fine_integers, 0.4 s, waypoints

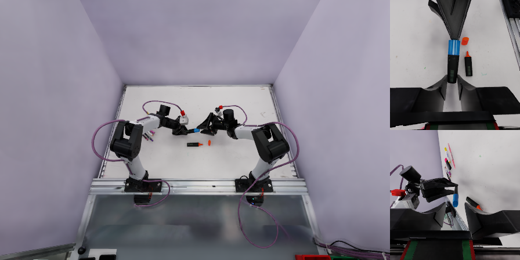R 309 -17 110, 31 86 -40, -2 -42 -91, 54. L 312 75 74, -1 -86 -51, -100 0 1, 25. Camera -170 9 975, 48 1 -88, 0 -100 -1
30891,-1739,11010,-19839,2277,-3058,5356,31242,7472,7432,15941,-15918,8965,2528

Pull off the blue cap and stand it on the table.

31336,-388,10278,-19998,2396,-3302,5394,31093,7299,7592,15770,-15844,9000,1430
